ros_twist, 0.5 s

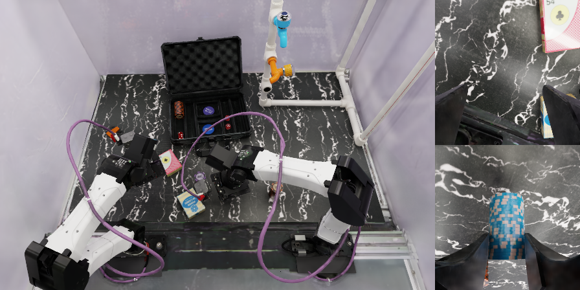R 173 -25 88, 7 21 -98, 92 37 15, 40. L 195 276 127, 49 24 -84, 44 -90 0, 88. Camera -177 18 954, 51 2 -86, 0 -100 -2

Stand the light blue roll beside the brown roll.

right_twist: {linear: {x: -0.007, y: -0.045, z: -0.008}, angular: {x: -0.62, y: -0.16, z: 0.34}}
right_gripper: {position: 0.000}
left_twist: {linear: {x: 0.000, y: 0.000, z: 0.000}, angular: {x: 0.00, y: 0.00, z: 0.00}}
left_gripper: {position: 0.088}
